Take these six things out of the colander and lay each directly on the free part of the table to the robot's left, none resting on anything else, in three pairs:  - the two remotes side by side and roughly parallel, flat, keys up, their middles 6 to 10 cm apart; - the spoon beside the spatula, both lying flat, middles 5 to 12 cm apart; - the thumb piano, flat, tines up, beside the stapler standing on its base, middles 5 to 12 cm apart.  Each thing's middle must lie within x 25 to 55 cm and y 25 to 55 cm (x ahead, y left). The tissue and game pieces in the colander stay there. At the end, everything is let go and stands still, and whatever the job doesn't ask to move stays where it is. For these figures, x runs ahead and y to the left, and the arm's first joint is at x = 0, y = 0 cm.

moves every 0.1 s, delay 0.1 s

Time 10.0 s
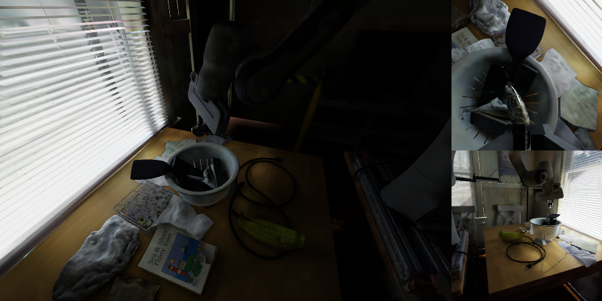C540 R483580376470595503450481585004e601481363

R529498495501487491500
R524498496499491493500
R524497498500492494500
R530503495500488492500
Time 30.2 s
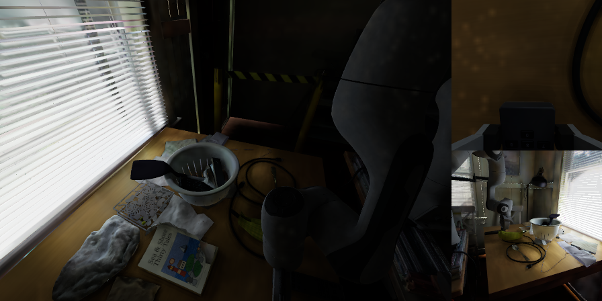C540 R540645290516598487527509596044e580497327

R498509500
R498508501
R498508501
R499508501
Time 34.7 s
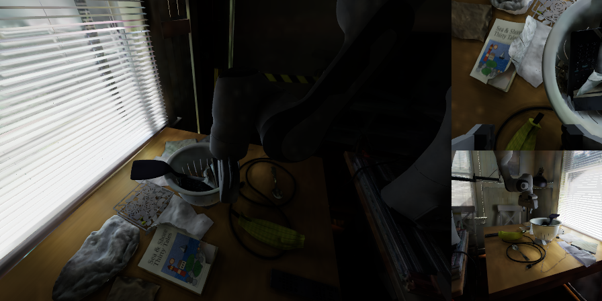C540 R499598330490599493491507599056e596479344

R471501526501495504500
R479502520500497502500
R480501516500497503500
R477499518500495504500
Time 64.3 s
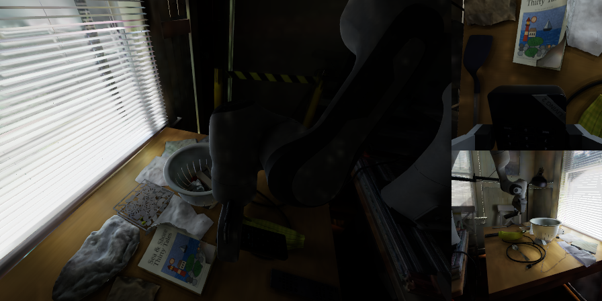C540 R507605299504597474517525595055e592482337

R525516476500502494490
R516511482500502496490
R514510486500502496490
R517512484500502495490
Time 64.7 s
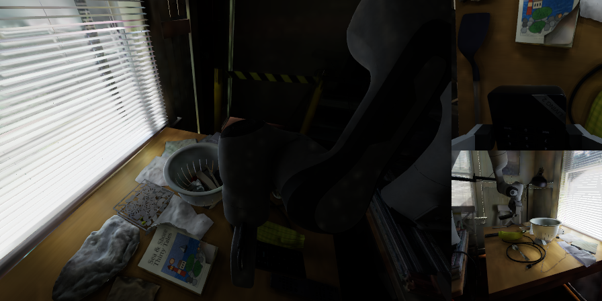C540 R515610291511596474521523595055e591483334

R524517476500502494490
R516511482500501496490
R514511487500501496490
R516514486500502495490
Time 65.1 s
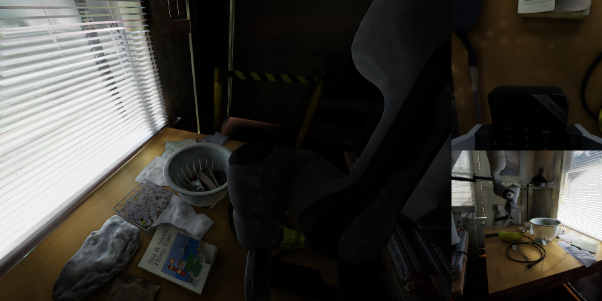C540 R523615284517595475524521595055e590485331

R523520477500502494490
R515514483500502497490
R510516490
R510523493499501499490
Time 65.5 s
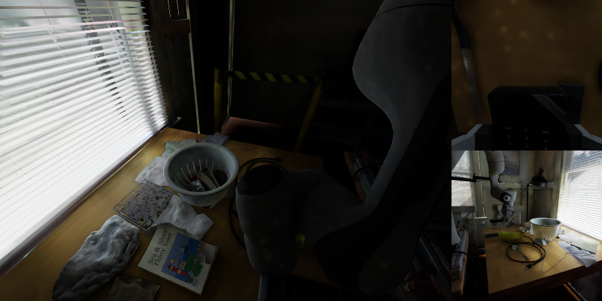C540 R530621277523594475528519594055e587488328

R516533487499501498490
R510523489
R505520494
R504521497
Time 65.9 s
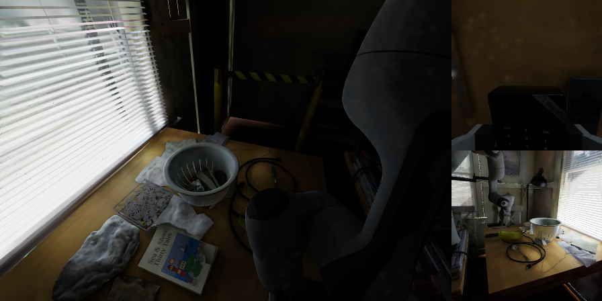C540 R535632273524593474529519594055e582495326

R507528495
R506523495
R501514497
R499511500
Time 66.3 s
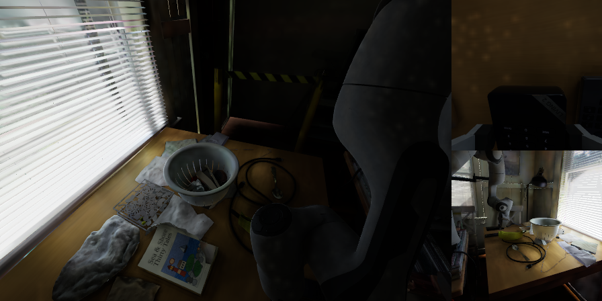C540 R538641271524593473529519594055e579500325

R499512500
R500511500
R499505499
R498505500
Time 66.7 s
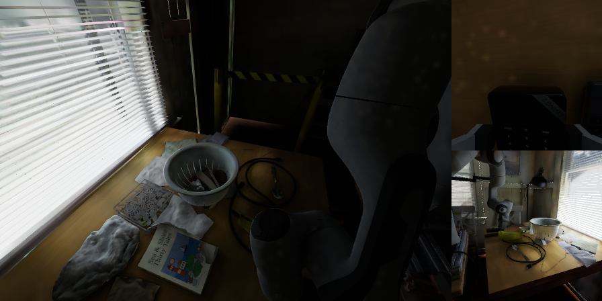C540 R539645271524593473529519594055e577503324

R498506500
R499509500
R499509500
R499505500
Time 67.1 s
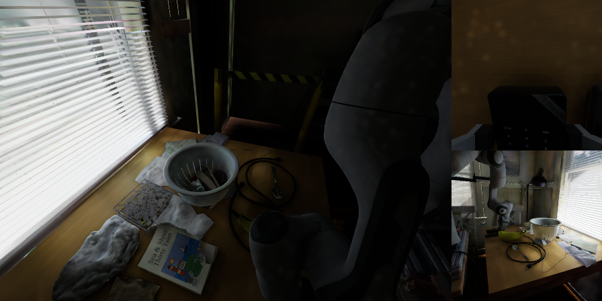C540 R538647271524593473529519594055e576505324

R499502501
hold
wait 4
R500500500500500499514
R500500500500500499510
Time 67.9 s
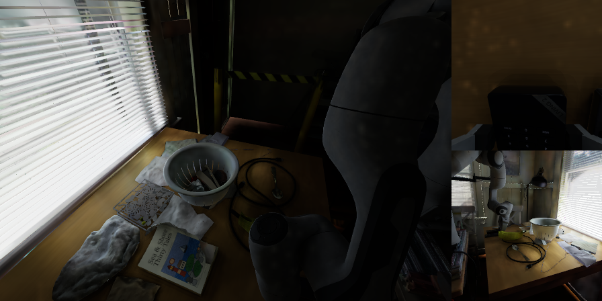C540 R538648271524593474529519594055e576505323

R500500500500500500509
hold
hold
hold
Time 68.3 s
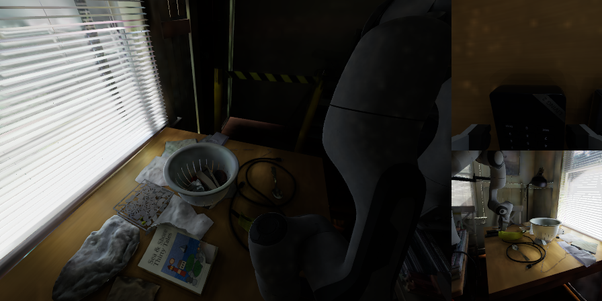C540 R538648271524593474529519594063e577504324

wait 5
R500484500
R499468500
R495455509499493499500
R490455518498486499500
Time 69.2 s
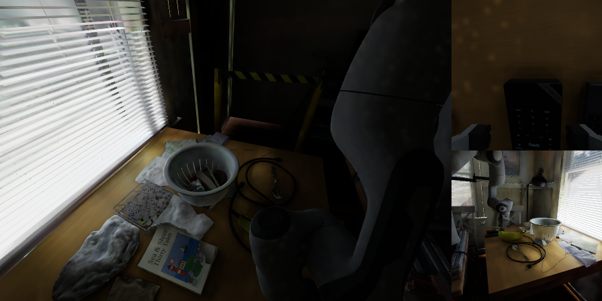C540 R537640271524594474527519594063e579500325

R484467526497483499500
R482475526496482500500
R483480524497481500500
R483478524497481500500
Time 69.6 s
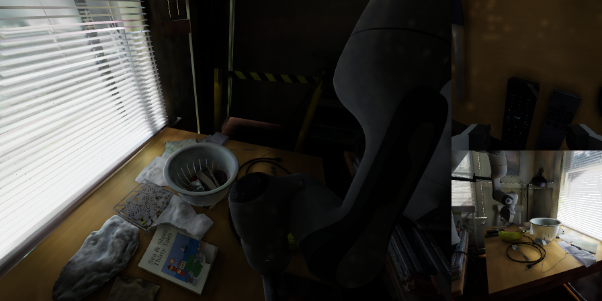C540 R531626281530592477502524597063e584491331

R483476524497482500500
R482476524497482499500
R483478526497481499500
R482478526497481500500
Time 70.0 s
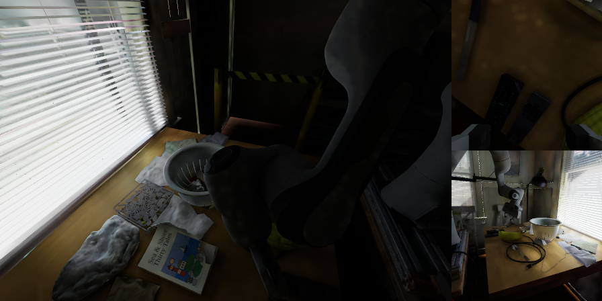C540 R524617291536592481475529593063e586489336

R483480526497482500500
R484482526497482500500
R490490516499490500500
R489492518499490500500
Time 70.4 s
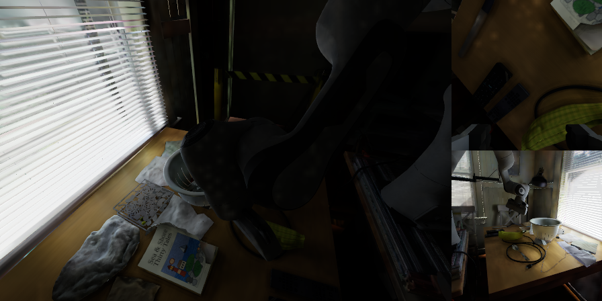C540 R516608303539591487452532582063e586488340

R488491522498484500500
R488491519498489499500
R488492521498490499500
R488494523498484500500
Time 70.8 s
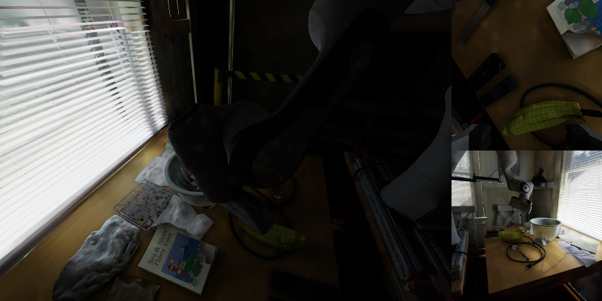C540 R513605310541591491439535572063e586489342

R489494519499489500500
R488493522498490500500
R488496525497485500500
R490496520499490500500
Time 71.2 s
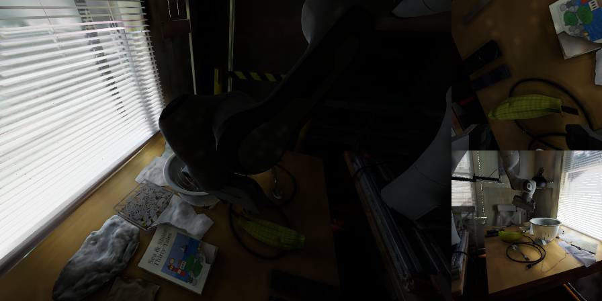C540 R508602319541591497424536554063e585491345

R489496523499490500500
R488498526498484500500
R490497522499489500500
R489498525498490499500
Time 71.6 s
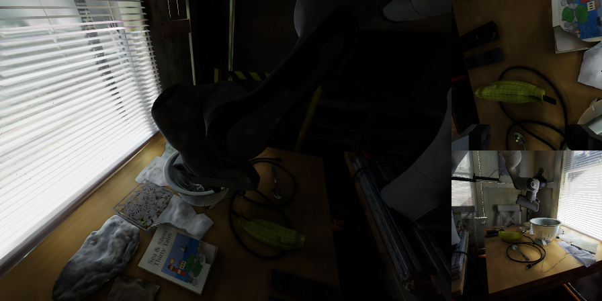C540 R504600327541591501417537541063e584492347

R489499526498485500500
R489499522499489500500
R489499525498489500500
R488499528498485500500
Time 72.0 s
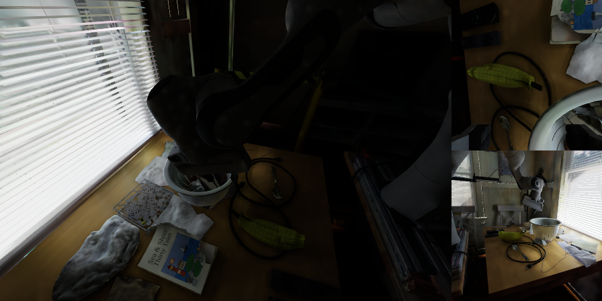C540 R500599337540591505411538525063e583494350

R490499522499490500500
R489500525498490500500
R488500527498484500500
R489499523499489500500
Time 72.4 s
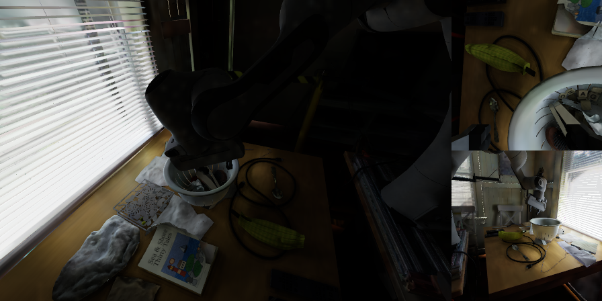C540 R495599347539592509408538506063e582497352

R491503523498489500500
R489507524497484500500
R486512529497482501500
R486515530497482500500
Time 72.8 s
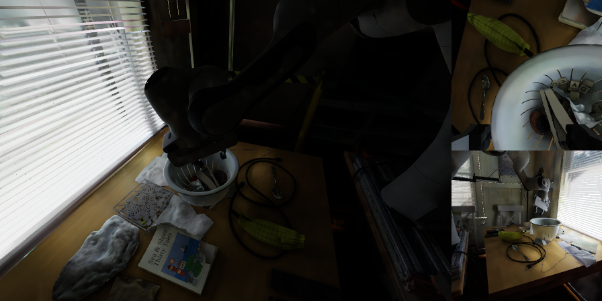C540 R490601358535593514409538481063e580501355

R488519522498483501500
R491518516498486501500
R493516513499489501500
R495513511499492500500
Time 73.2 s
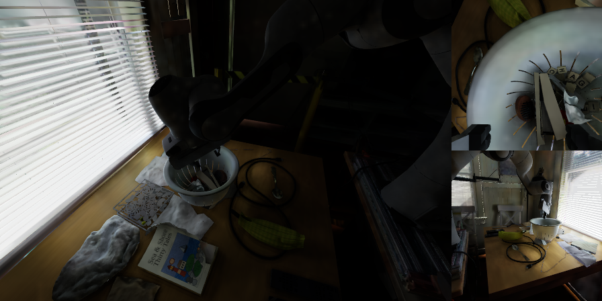C540 R487608365531593518416536460063e578506358

R496512507499493500500
R497511506499495500500
R497509506500496500500
R497507506500496500500
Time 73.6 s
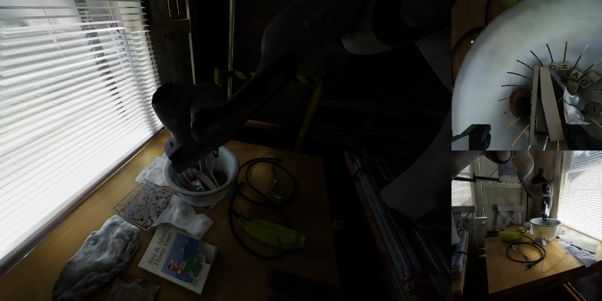C540 R485612367530594519419535452063e577508359

R497507505500496501500
R498507504500497501500
R499508505500497500500
R499505504
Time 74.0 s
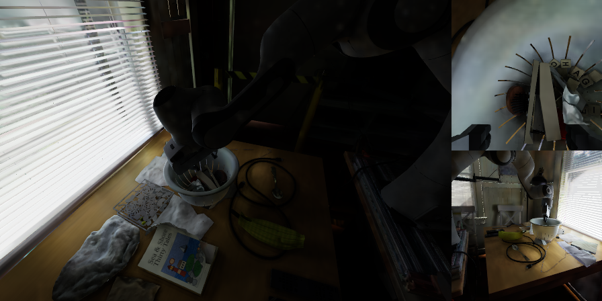C540 R485614368528594520422534448063e577510359

R499503503
R499500503
R499501502
R500501502
R500501502
hold
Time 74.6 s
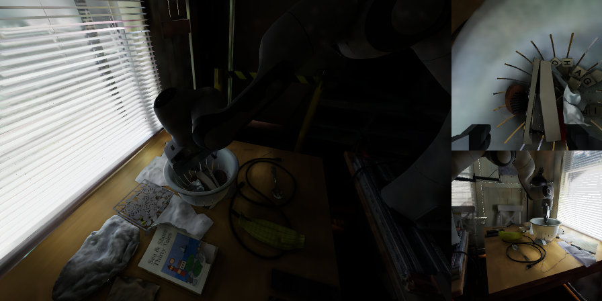C540 R484615369528594520422534447063e576511360

hold
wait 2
R503505495497501498493
R507510491493502496493
R511517486489504494495
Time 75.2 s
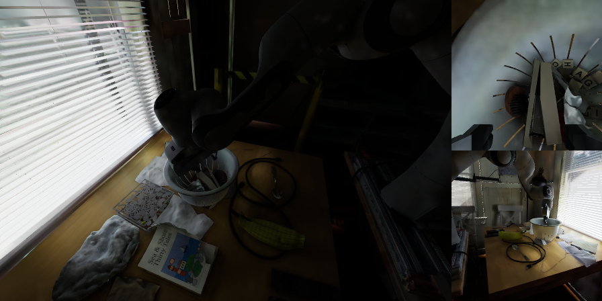C540 R486617367531594516422535447050e576512360

R512517486489505493500
R507511490492503495500
R503510493493502496500
R503510494493502496500
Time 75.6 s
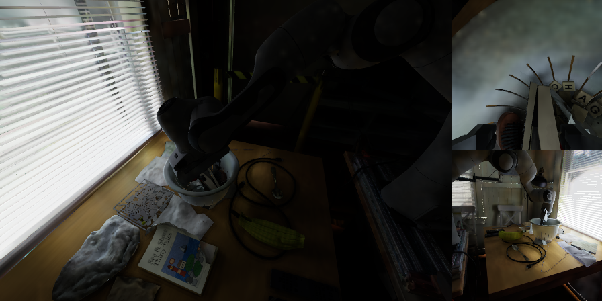C540 R489623362538592502422534447054e575518363

R504513496493503495500
R502510497495502497500
R500506497496501498500
R500505498496501498500
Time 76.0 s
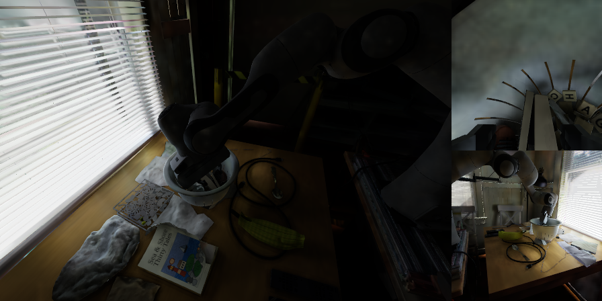C540 R491628361543590494422534447054e574523364

R500507499496501498500
R500508500496501498500
R500507499497501498500
R500504499497501498500
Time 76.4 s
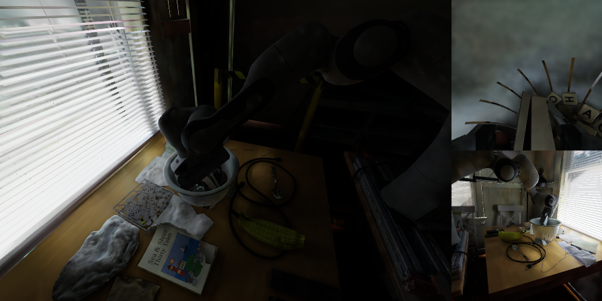C540 R491631361545589490422533447054e573527364

hold
hold
hold
hold
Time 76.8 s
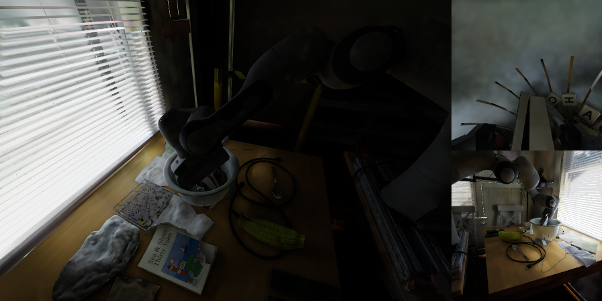C540 R491631361546588488422533446054e573529364

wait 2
R501505501502500500500
R501510503503499500500
R500512504505498502500
R498512505505498503500
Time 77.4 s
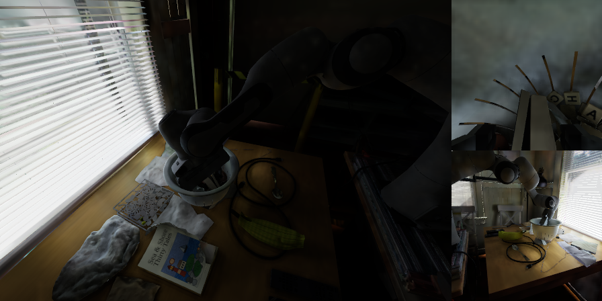C540 R491633362546588490423535447054e572529363

R499506504504499502500
R499504505504499502500
R497504506505498503500
R497505505506498503500
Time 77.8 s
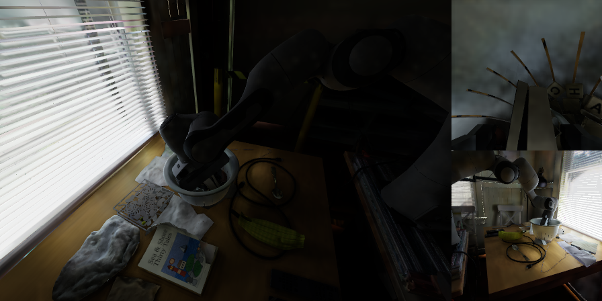C540 R490636364544590497423535447054e572529362

R497505504506498503500
R496504505506498503500
R496504505505498503500
R498504503503499502500
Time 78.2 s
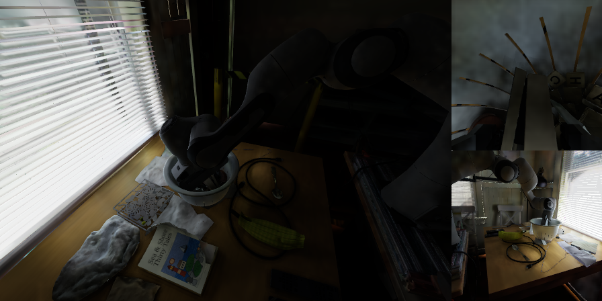C540 R489637366540591505423537447054e572528361

R499503501
R500502501
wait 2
R500501500500499500495
R500501500500500500495
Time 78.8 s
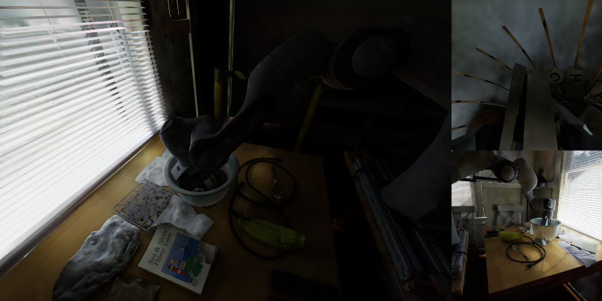C540 R489638366539592507423537447052e572528361

R500501500500500500493
R500500500500500500493
R500500500500500500495
R500500500500500500493
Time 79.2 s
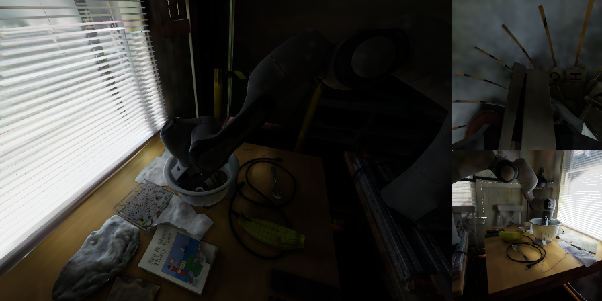C540 R489638366539592507423537448041e572528361

R500500500500500500493
R500500500500500500495
R500500500500500500495
R500500500500500500506
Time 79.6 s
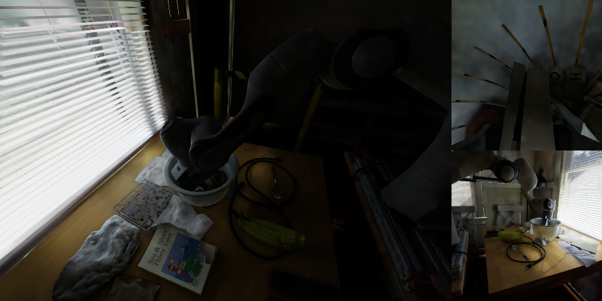C540 R489638366539592507423537448041e572528361

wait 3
R500491500
R500483500
R501475500
R501474500
R502470500
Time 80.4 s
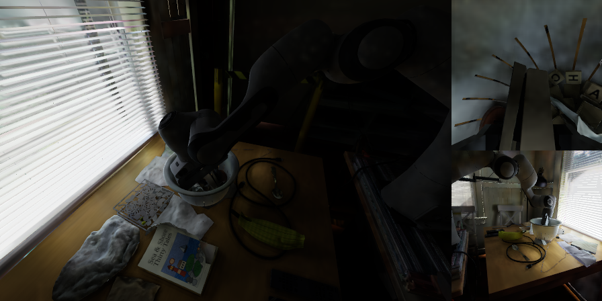C540 R488630366539592507423537448041e573522361

R501464500
R501453500
R502449499
R502449499
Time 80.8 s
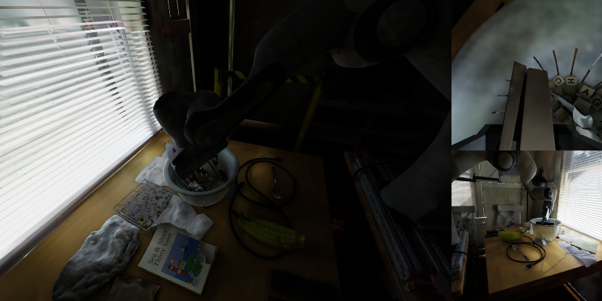C540 R488616366539592507423537448041e575514361

R502450500
R502470500
R502491500
R502505499
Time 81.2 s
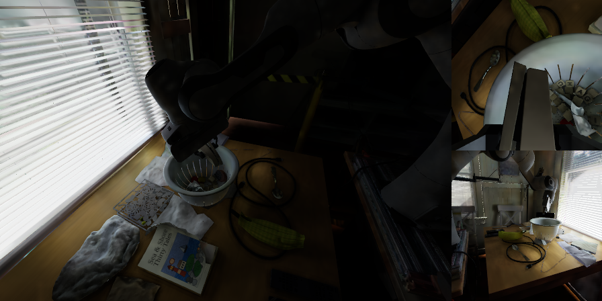C540 R488600366539592507423537448041e579505360

R500502500
R499496501
R500496501
hold
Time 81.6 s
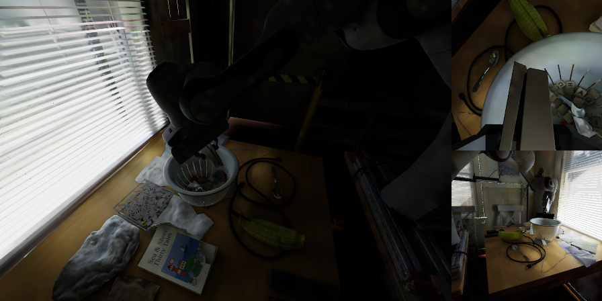C540 R489601366539592507423537447041e579506360

hold
hold
R503491488499497501500
R506483476497494502500
R510483466497493502500
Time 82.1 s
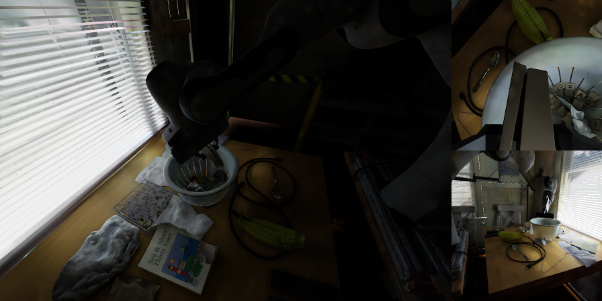C540 R489599363538592507425536445041e580504359

R511490467497493502500
R510498468497493502500
R506499481498496502500
R506498480498496502500
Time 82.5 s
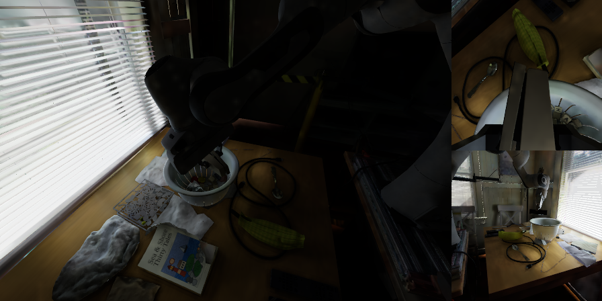C540 R493595350535593507430531436041e583496356

R507501475497495502500
R510502463497494502500
R507500477499496501500
R505501480498496501500
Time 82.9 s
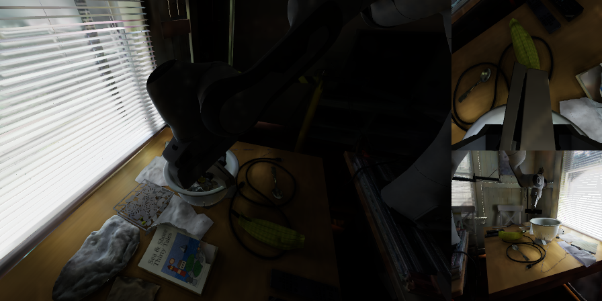C540 R496594337532594507434528430041e585493354

R506505477497495502500
R510507464497493503500
R508503477499496502500
R506504482499496501500
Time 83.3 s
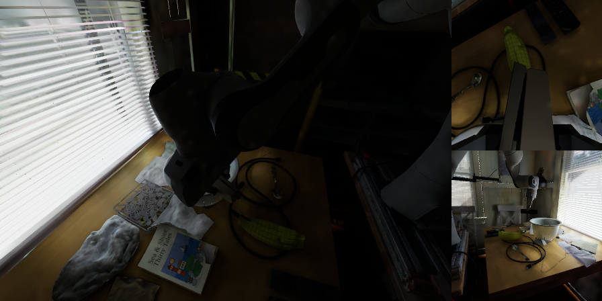C540 R499596326530595506439524424041e586491352

R505509479497494502500
R509515466496493502500
R506510477498496502500
R504510483499497501500
